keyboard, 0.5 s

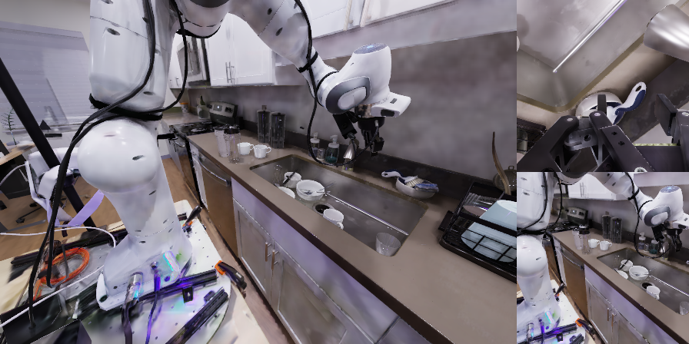R 425 207 586, 43 86 27, 8 -34 94, 50. Camera 412, -1 45 89, 100 1 0

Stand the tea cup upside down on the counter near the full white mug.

> a6 f55 s36 i6 e14 j13 x12
